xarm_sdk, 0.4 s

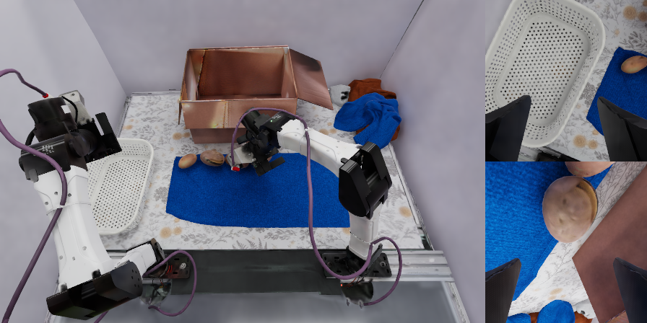R 359 -39 110, 26 17 -95, 81 51 31, 91. L 249 411 303, 68 29 -68, 39 -92 0, 69. Camera -126 23 852, 51 2 -86, 0 -100 -2
right.set_servo_cartesian([358.8, -39.1, 110.2, 162.2, -0.3, 122.2])
right.set_gripper_position(840)
left.set_servo_cartesian([248.7, 410.6, 303.4, 180.0, -47.2, 22.9])
left.set_gripper_position(636)

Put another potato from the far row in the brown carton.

right.set_servo_cartesian([371.2, -32.1, 67.6, 162.8, -0.2, 122.1])
right.set_gripper_position(843)
left.set_servo_cartesian([248.5, 410.5, 303.4, 180.0, -47.2, 22.8])
left.set_gripper_position(638)
